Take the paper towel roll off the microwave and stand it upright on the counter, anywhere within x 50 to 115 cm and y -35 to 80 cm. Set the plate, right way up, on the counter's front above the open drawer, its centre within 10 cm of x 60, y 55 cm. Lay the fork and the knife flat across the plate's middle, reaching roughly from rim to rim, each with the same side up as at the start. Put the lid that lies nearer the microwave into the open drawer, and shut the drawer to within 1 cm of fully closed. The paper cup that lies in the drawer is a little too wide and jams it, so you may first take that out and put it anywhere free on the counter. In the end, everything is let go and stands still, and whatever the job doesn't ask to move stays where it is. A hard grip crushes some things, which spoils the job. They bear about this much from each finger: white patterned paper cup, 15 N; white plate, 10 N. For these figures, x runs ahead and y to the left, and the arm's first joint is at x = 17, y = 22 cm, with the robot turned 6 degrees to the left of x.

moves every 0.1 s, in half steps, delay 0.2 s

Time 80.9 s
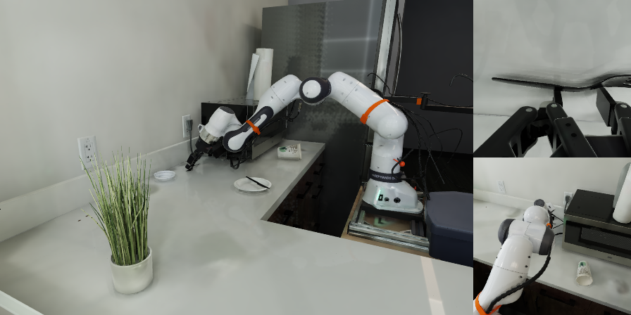C516 R441610594445582518471501404040e581517566

R582510469491502485500
R582510469491500485500
R581512467491500485500
R581514467493500486500
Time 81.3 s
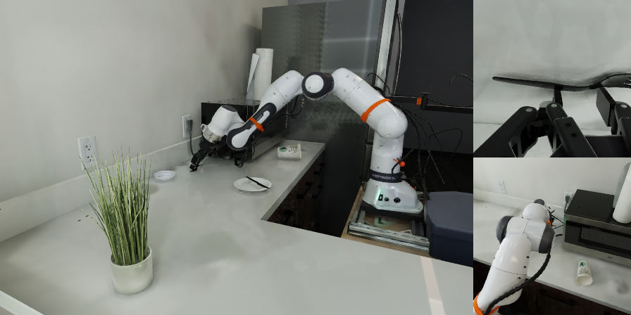C516 R446610593449584517470501405040e583512566

R582518465494498484500
R582516465494498484500
R585518464492498483500
R586516465492500483500
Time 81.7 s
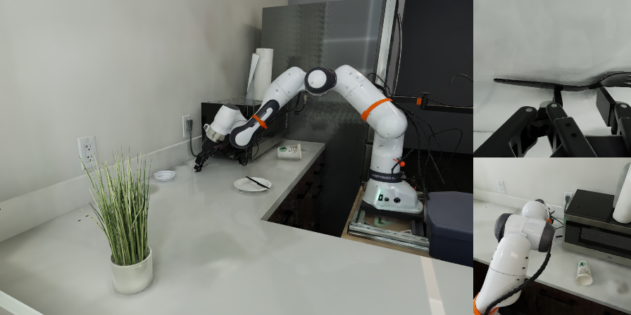C516 R452611591452586516470501405040e586507565

R574516468493498486500
R571516469493498486500
R569518470495498487500
R567518469495498487500
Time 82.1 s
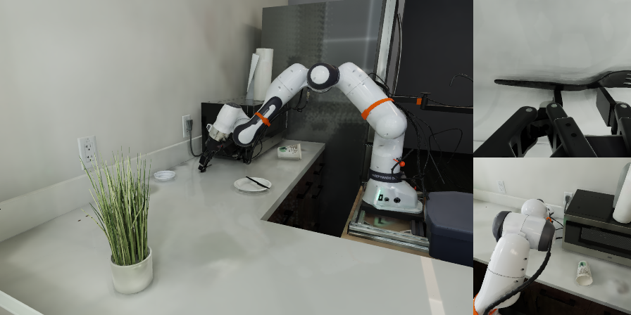C516 R457611589456588515469501405040e588504565

R562516471494496489500
R562516471494496489500
R561516473494496489500
R562516471496496489500
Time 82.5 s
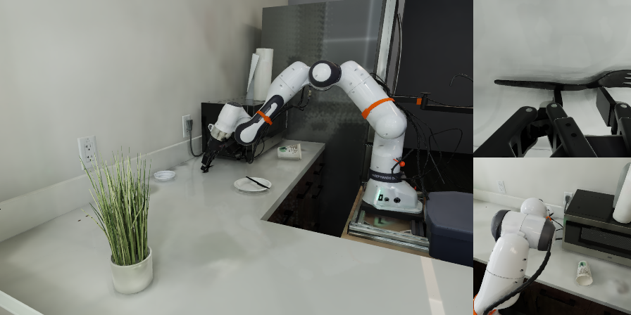C516 R460611588458590514469500405040e589501565

R562512471496496489500
R556512473496496489500
R551510475496496489500
R546510477497496492500
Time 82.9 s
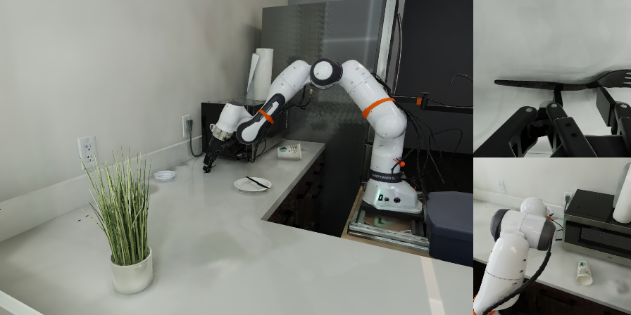C516 R463611588460590514468500405040e590500565

R543510478497496492500
R500500500500500500500
hold
hold
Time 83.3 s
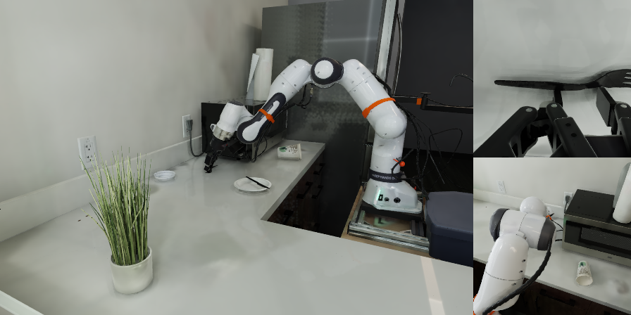C516 R464611587461591513468500405040e591499565

hold
R502500492
R502500492
R502500492
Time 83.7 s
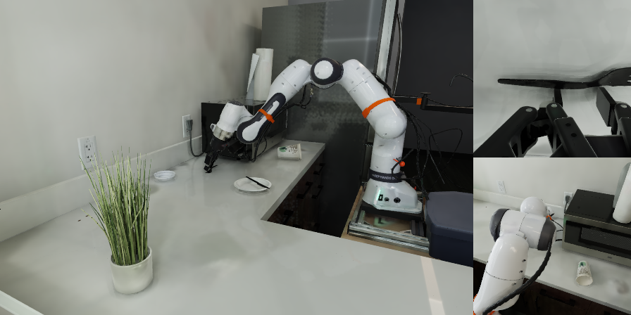C516 R464611588460591514468500405040e591499565

R502500492
R502500492
R502500496
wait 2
R504500502
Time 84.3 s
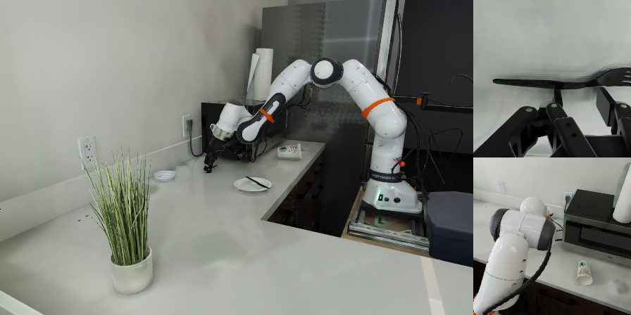C516 R464611587460591513468500405040e591499565

R504500502
R504500502
R504500502
R504500502
R504500502
R504500502
R504500502
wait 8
R500476500500500500488
R497450501500500500488
R497440501498510499491
R497436501495518498500
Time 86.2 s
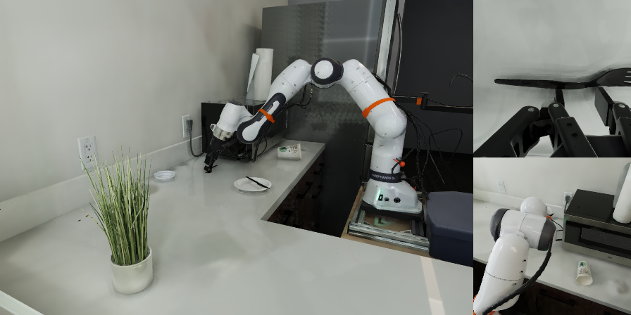C516 R464610588460591513468500405032e591499565

R500448500489536495500
R502464496484552493500
R500474496480566491500
R495478496478572490500
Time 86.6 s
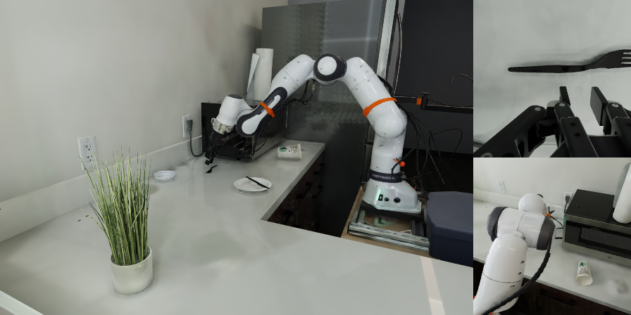C516 R466604589464592516458499409028e593496564

R493476497477576492500
R491476496477578492500
R490476498477580492500
R488478497477580492500
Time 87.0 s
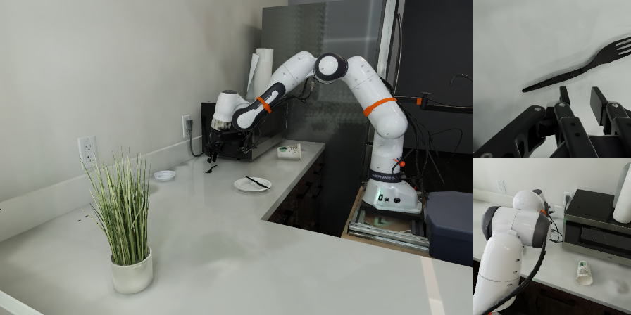C516 R469602590476596517428495430028e592494560

R485480493477580494500
R482486492477578494500
R478490490475578493500
R476492489475578493500
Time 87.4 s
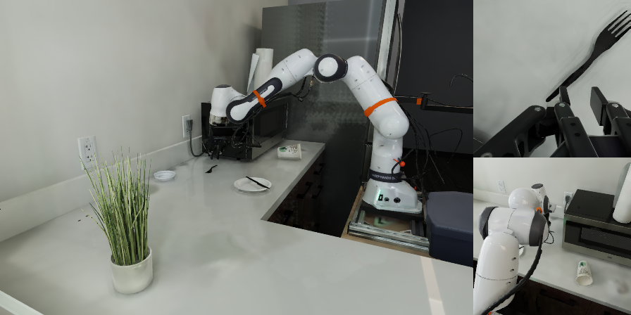C516 R473598592490598515404495471028e591495558

R472494489476572495500
R471496487479564497500
R468498483481550498500
R469498481486540498500
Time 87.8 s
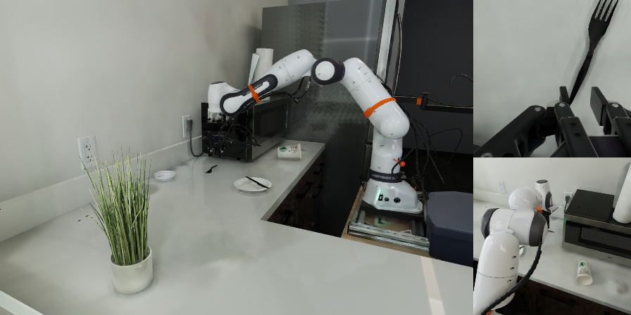C516 R475597593498600508400498505028e589498558

R465498480489524499500
R463498479492514503500
R464500477494506504500
R467500476494502504500
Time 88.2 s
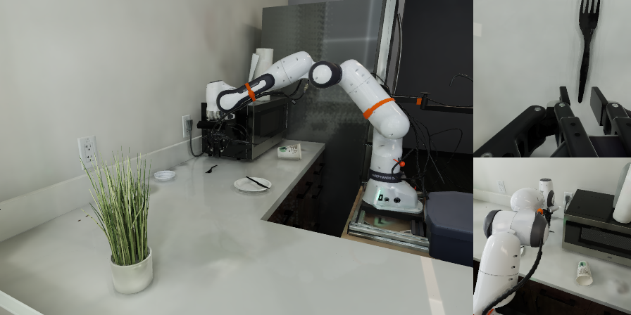C516 R476596594502600503403501525028e587501559

R469500477494500504500
R469500477494500504500
R471498482496500505500
R476496491
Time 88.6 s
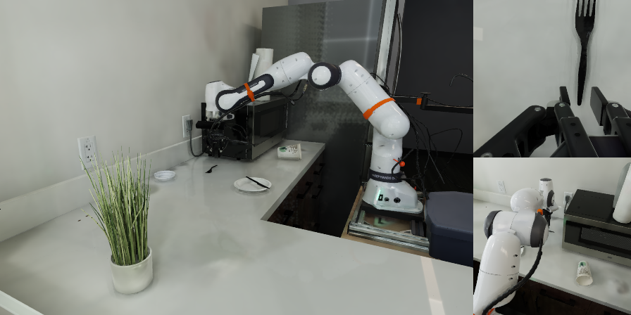C516 R475597593502600502404502527028e586502559

R486494498
R494494504
R500496504
R503498503
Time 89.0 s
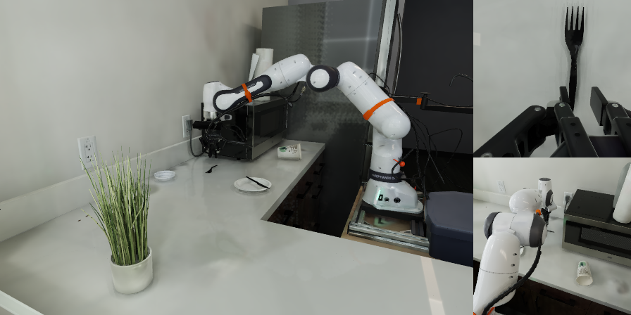C516 R471597590500600500404500528028e585504558

R504500502
R504500500
R504500500
R504500500
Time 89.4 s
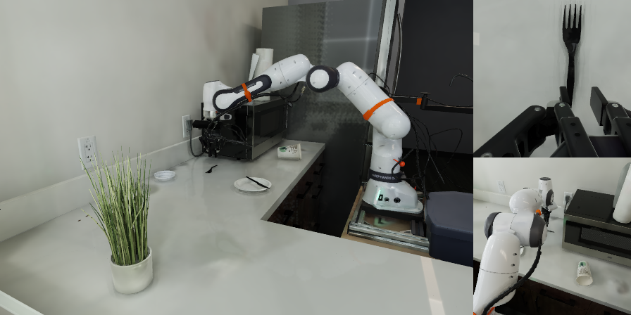C516 R471596591500600500404500528028e585504558

R504500500
R504500500
R504500500
R503500499
R503500497
R503500497
R503500497
R502500496
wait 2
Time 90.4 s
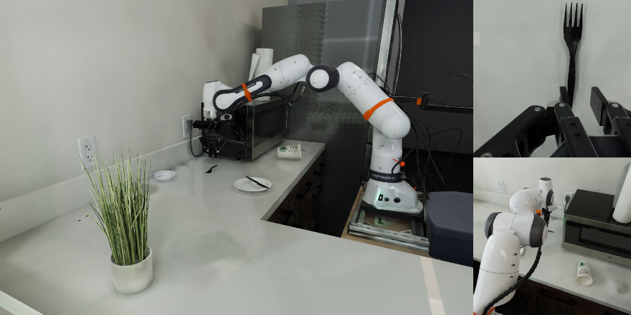C516 R471597591500600500404500527028e585504558

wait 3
R501520498500498500500
R500538496
R498552495500496500500
R492544498
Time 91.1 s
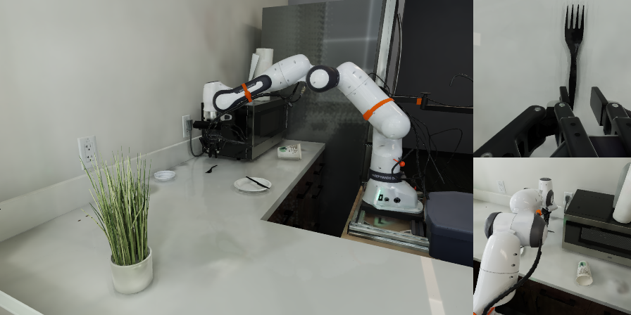C516 R472598590501600500404501527028e585504558

R486542502
R483540503
R482538505
R482536505
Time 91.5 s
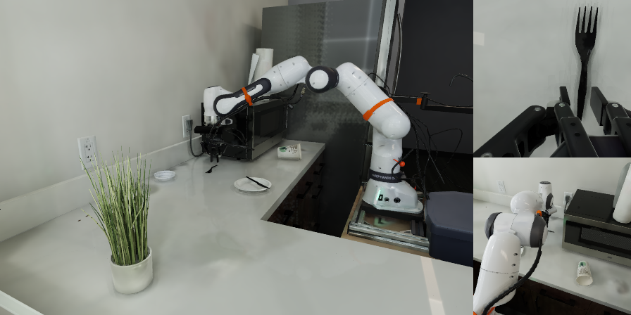C516 R473603589503600499403503526028e584505558

R482530505
R482528505
R482528505
R482530505
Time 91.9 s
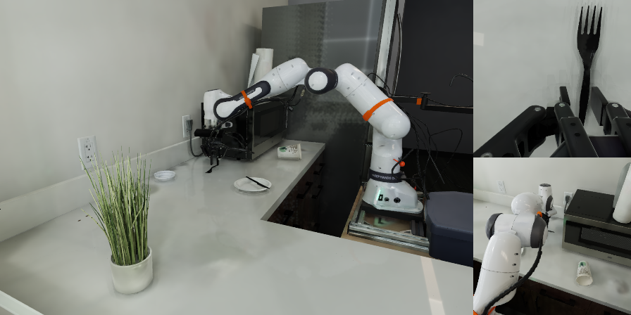C516 R473606589503600499403503526028e584506558

R482530505
R482526505
R482520505
R482514505
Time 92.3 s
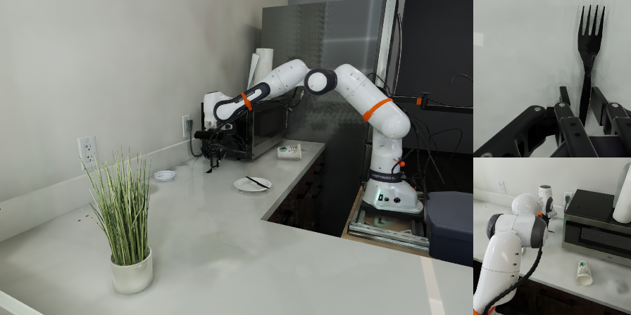C516 R473609589502600499403503526028e583507559

R482512505
R485510504
R489508504
R492504503
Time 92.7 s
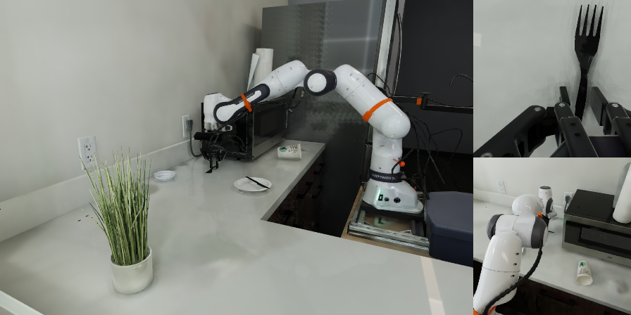C516 R472610589501600499403501526028e583508559

R492500503
R494498504
R495496502
hold
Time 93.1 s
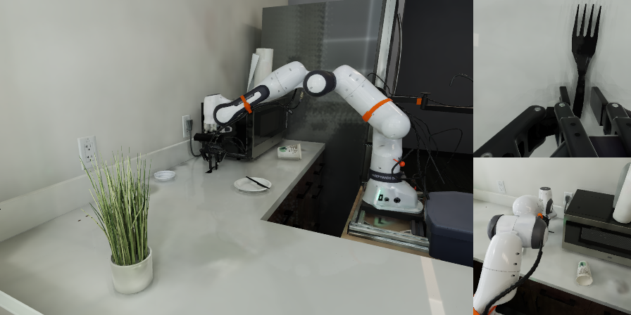C516 R471611590500600499403500526028e582509559

hold
hold
R504500500
R506500501
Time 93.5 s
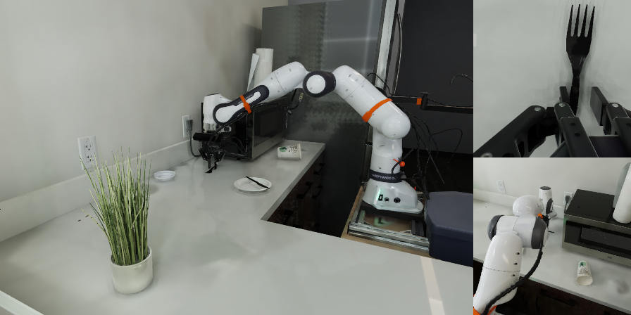C516 R470611590500600499403500526028e582509559

R505500502
R505500502
R505500502
R504500502
R504498502
R502498501
hold
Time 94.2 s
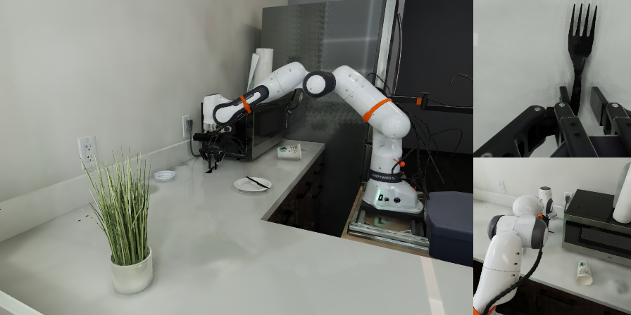C516 R471611590500600500403500526028e582509559

R500498500500498500472
R500498500500498500472
R500498500500500500475
R502498501500500500485
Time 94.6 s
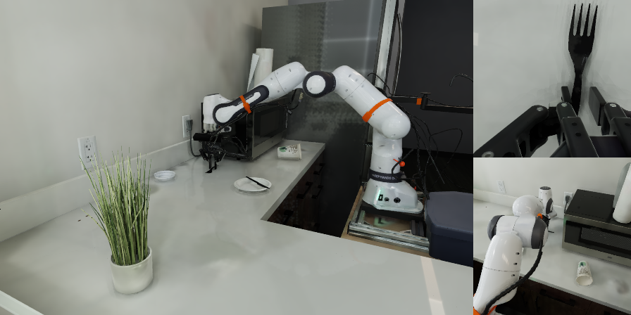C516 R471611590500600500403501525020e582509559

R502500501500500500491
R502500501500500500491
R503468499500500500491
R503436499
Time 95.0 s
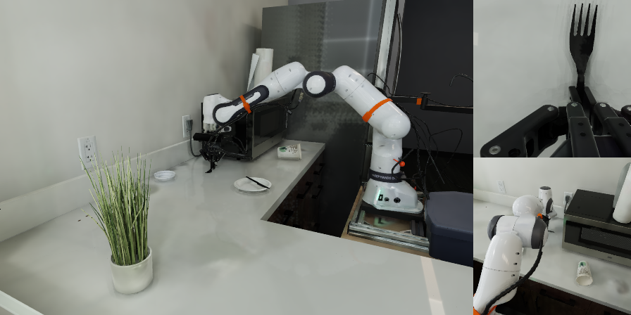C516 R471611590500600500403501525009e582509559

R517414477500492500491
R533402456500484500491
R564426413500468500491
R593458378500458500491
R618484352501450498491
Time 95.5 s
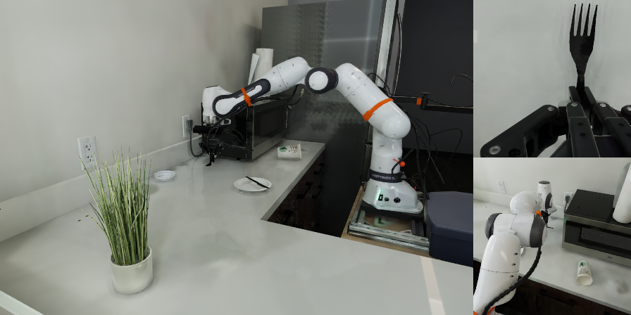C516 R471600588500600500402500521009e585504557

R631496342500446500491
R638498343501442503491
R640496346500442504491
R642494354502442505491
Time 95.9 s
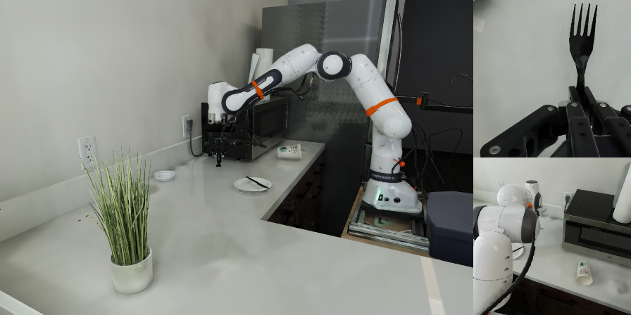C516 R484597564503600499400503492009e595489550

R640494357502444505491
R627496371502448505491
R614498385501452507491
R584518422501466507491
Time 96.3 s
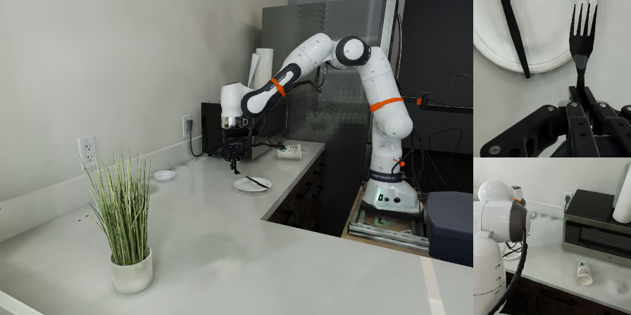C516 R499597544504600499406503467009e604479544

R561538453501478507491
R535548481501488507491
R520548496501494507491
R507532499501496507491
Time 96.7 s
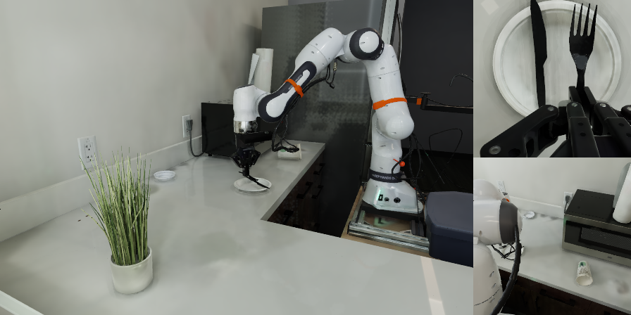C516 R510600530504600500413503452009e611475540

R501520498499498506491
R498510499499498506491
R496506498498500508491
R496504500498500508491
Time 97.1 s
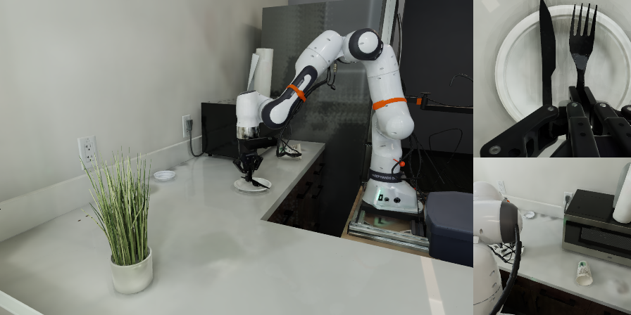C516 R512604530504600500414503450009e611475540

R498504499499500506491
R502504501
hold
hold
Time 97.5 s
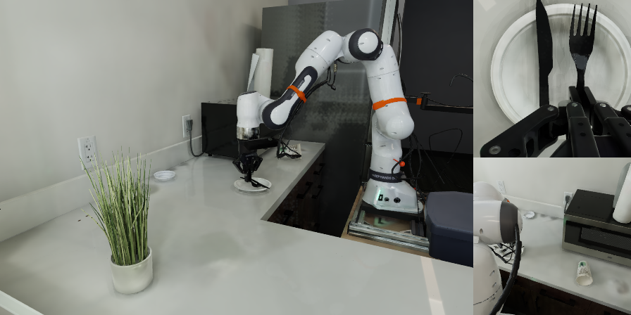C516 R512605530502600500414501450009e610475540

R501496503
R501494503
R501494503
R502496501
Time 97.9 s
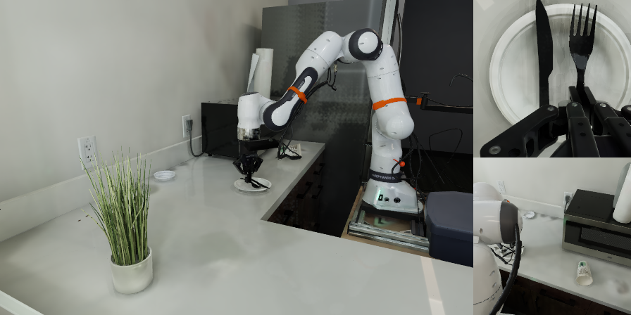C516 R512606530501600500414501450009e611475540

R503496499
hold
hold
hold
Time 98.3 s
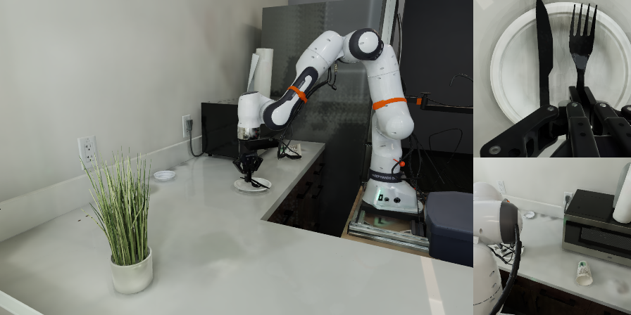C516 R512605530501600500413500450009e611475540

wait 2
R501500498500500500514
R500500500500500500511
R502500501500500500510
hold
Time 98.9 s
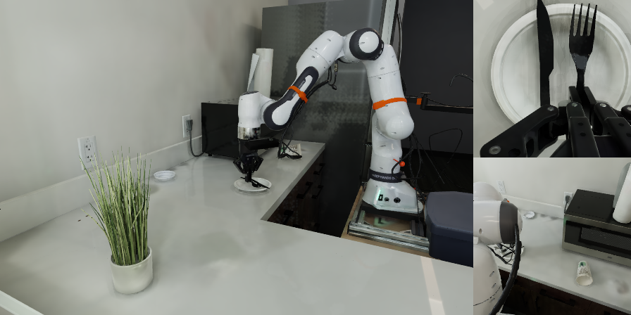C516 R512605530501600500414500450013e611475540

hold
hold
hold
hold
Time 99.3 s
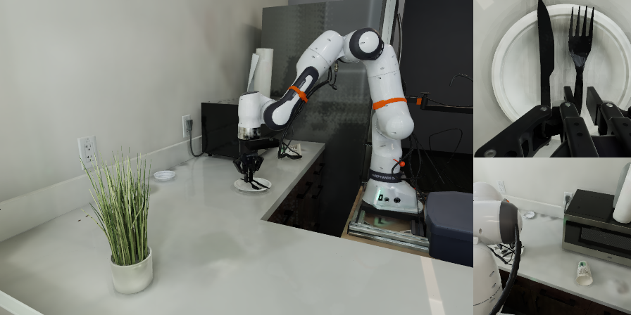C516 R512605530501600500414500450019e612474540

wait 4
R499468502
R499436502
R509396533505498502500
R518368561509498504500
R529352590513498506500
R540352610514498508500
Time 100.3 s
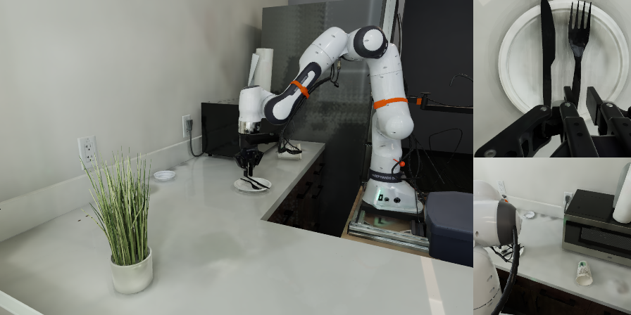C516 R512595534498600502414500449019e618471540

R546358620516498509500
R550362622516498507500
R551366620516498507500
R548366616516496507500
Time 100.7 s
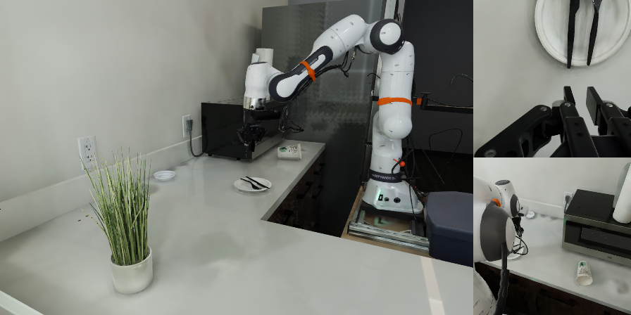C516 R515575549493599509415499448019e631466538

R546368616517496510500
R544368615517496510500
R542368616516496509500
R542368616516496507500
